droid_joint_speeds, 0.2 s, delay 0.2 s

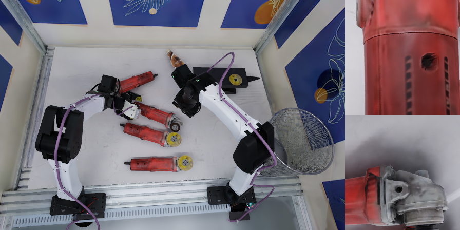R joints 30 109 96 -69 1 71, 342 -110 143, 13 7 -99, -64 -76 -14, 39. L joints -14 119 72 -17 42 102, 402 85 39, 14 -71 -69, -78 35 -52, 67. Camera -18 23 925, 39 -10 -91, -6 -99 9

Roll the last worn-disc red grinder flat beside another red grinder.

[0.00, 0.00, 0.00, 0.00, 0.00, 0.00, 0.58, 0.00, -0.01, -0.02, 0.01, 0.00, 0.00, 0.30]
